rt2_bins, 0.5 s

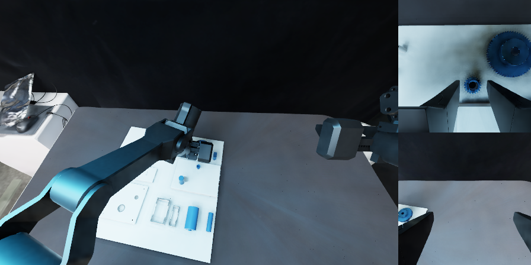R 347 -247 302, 79 2 -62, 0 -100 -3, 86. L 441 80 47, 43 -7 -90, -18 -98 -1, 29. Camera 147 39 557, 59 -1 -81, 1 -100 2

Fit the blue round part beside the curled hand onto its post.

0 128 128 128 128 128 128 0 128 128 121 128 128 128 169
